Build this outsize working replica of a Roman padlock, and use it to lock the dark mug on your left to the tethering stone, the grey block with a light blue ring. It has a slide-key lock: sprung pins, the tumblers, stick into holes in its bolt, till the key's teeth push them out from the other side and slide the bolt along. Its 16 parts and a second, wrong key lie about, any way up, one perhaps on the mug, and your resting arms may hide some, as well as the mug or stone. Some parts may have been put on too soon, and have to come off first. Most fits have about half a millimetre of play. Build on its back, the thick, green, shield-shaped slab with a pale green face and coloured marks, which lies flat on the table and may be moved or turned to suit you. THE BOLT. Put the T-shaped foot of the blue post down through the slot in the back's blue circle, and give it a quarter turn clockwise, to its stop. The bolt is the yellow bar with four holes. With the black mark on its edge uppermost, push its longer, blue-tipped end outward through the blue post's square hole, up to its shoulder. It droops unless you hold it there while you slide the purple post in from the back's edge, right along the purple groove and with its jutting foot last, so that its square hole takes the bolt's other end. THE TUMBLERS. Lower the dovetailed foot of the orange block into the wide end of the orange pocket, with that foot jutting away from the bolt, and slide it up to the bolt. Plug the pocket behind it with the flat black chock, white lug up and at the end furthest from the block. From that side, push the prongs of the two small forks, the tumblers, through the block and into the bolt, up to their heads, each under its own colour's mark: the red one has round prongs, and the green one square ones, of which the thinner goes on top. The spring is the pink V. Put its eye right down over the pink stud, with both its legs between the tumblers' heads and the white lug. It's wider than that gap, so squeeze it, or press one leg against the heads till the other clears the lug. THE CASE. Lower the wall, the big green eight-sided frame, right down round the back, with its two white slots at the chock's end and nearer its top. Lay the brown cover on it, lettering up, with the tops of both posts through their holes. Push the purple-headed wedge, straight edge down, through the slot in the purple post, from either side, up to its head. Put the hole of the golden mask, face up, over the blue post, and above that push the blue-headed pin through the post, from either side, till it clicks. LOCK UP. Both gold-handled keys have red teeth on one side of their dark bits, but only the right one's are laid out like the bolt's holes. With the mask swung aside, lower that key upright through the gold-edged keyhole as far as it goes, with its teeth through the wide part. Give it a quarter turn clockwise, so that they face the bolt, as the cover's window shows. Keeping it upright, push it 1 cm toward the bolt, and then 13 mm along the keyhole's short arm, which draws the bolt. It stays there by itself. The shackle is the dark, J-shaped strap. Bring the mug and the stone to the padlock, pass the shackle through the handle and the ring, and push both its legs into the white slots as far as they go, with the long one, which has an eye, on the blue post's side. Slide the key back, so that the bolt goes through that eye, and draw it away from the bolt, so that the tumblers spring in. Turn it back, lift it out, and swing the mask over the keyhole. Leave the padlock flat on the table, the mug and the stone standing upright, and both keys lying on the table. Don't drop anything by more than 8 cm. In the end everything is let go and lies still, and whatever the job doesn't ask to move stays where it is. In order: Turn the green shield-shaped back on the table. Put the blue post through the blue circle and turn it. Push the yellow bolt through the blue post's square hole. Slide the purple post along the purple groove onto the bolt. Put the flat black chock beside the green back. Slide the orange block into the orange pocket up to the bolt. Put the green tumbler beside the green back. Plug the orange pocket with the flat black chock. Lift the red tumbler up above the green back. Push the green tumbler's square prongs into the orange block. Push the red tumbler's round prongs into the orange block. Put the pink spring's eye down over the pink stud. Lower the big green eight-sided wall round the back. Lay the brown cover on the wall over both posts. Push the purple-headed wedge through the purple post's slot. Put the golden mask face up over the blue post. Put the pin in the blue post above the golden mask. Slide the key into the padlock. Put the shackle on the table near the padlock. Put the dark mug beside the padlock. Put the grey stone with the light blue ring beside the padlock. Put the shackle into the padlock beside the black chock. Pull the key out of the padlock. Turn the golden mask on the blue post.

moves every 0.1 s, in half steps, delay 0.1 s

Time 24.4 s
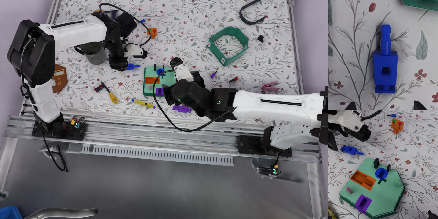C571 R507676340462558572588499548093 L454706372502600502513502401056

L502542496494500504500
L502542496494500504500
L500544494494500504500
L502538496494500504500
